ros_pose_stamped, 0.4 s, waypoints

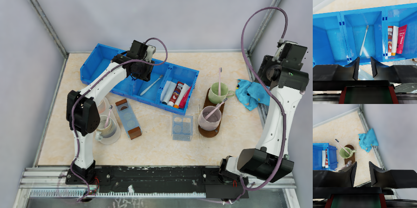R 310 -432 315, 67 -28 -69, -38 -92 0, 42. L 450 50 159, 53 -29 -80, -44 -90 3, 37. Camera -159 -26 964, 49 2 -87, 0 -100 -3
right_pose: {position: {x: 0.3100, y: -0.4325, z: 0.3155}, orientation: {x: 0.902, y: -0.179, z: 0.386, w: 0.077}}
right_gripper: {position: 0.0420}
left_pose: {position: {x: 0.4497, y: 0.0501, z: 0.1586}, orientation: {x: 0.924, y: -0.209, z: 0.307, w: 0.088}}
left_gripper: {position: 0.0366}

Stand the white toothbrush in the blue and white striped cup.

right_pose: {position: {x: 0.3099, y: -0.4325, z: 0.3154}, orientation: {x: 0.902, y: -0.178, z: 0.386, w: 0.077}}
right_gripper: {position: 0.0421}
left_pose: {position: {x: 0.4790, y: 0.0283, z: 0.1361}, orientation: {x: 0.942, y: -0.162, z: 0.288, w: 0.051}}
left_gripper: {position: 0.0379}
